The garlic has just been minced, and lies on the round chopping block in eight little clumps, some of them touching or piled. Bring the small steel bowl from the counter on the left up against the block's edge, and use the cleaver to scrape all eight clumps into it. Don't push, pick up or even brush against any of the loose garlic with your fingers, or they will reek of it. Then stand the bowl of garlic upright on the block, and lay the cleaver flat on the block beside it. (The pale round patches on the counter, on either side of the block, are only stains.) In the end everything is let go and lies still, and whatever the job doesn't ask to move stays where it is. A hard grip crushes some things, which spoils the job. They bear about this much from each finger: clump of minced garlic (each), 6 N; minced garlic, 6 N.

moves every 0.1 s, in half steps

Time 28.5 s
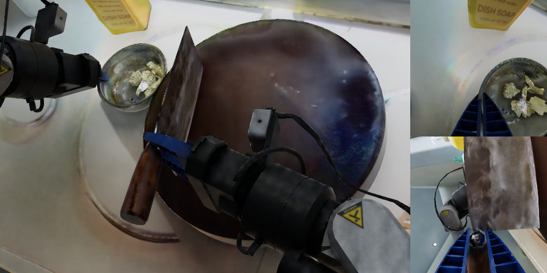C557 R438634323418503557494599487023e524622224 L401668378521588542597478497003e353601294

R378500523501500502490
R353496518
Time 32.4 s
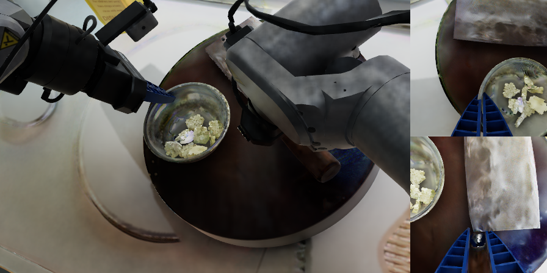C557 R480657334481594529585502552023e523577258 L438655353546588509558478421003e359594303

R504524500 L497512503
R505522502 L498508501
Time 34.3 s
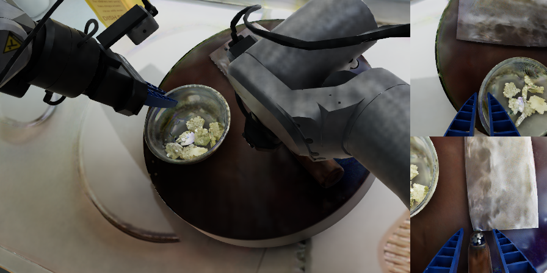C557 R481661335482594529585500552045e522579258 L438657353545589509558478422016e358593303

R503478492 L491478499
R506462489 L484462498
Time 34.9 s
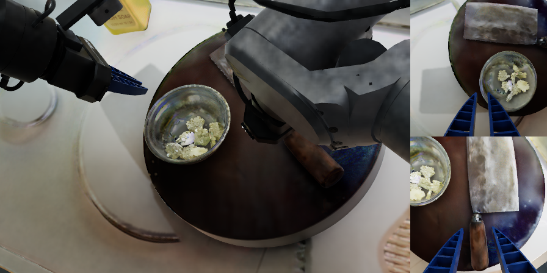C557 R484646330482594529585500552045e529570255 L430642352546589509558478422016e352583301

R503472490 L487476499
R501490497 L498492501
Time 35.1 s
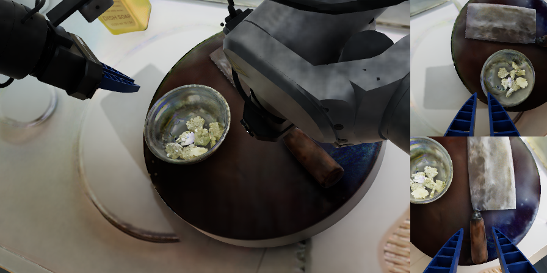C557 R484643330482594530585500552045e530569254 L429640352545589509558478422016e351580301

hold
hold
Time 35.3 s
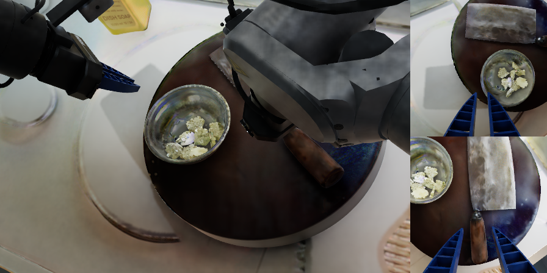C557 R484643329482594530585500552045e530569254 L429640352545589509558478422016e351580301

hold
hold
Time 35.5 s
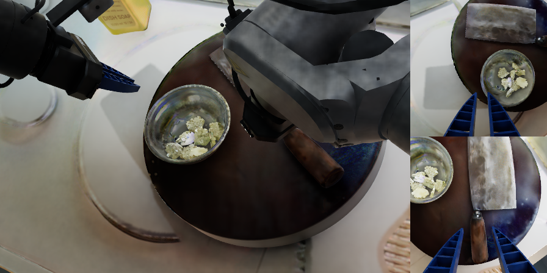C557 R484643329482594529585500552045e530569254 L429640352545589509558478422016e351580301

hold
hold
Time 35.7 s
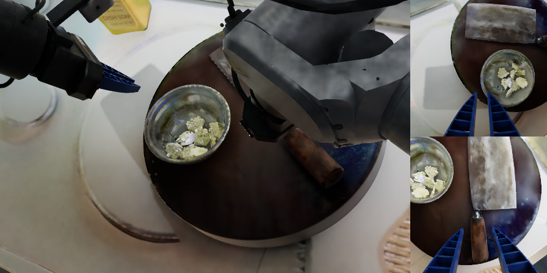C557 R484643329482594529585500552045e530569254 L429640352545589509558478422016e351580301

hold
hold
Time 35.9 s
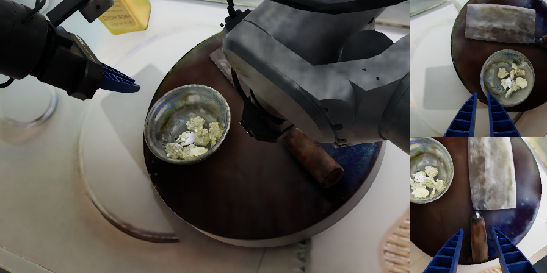C557 R484643329482594529585500552045e530569254 L429640352545589509558478422016e351580301

hold
hold
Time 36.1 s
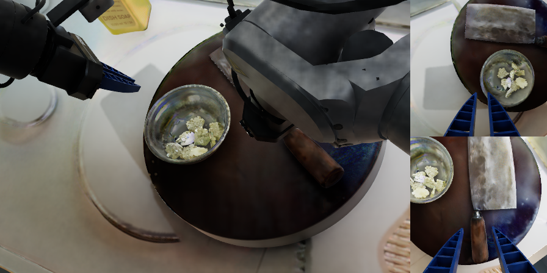C557 R484643329482594529585500552045e530569254 L429640352546589509558478422016e351580301

hold
hold
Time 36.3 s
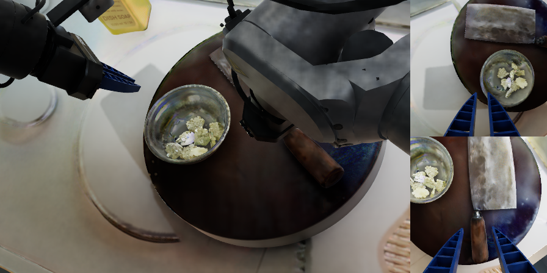C557 R484643329482594529585500552045e530569254 L429640352546589509558478422016e351580301

done
